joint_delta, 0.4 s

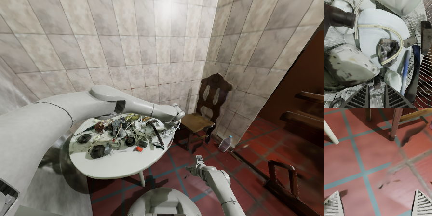R joints -69 -1 1 -102 0 -54 0, 422 -244 -202, 49 -2 -87, -1 -100 2, 119. L joints -36 11 114 -89 -160 -36 61, 623 -29 75, 51 6 -86, 51 -82 25, 23. Base. Camera 47 24 650, 84 0 -54, 1 -100 1

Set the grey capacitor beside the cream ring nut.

R500500500500500500500499 L507500497513500500489501 B500500500
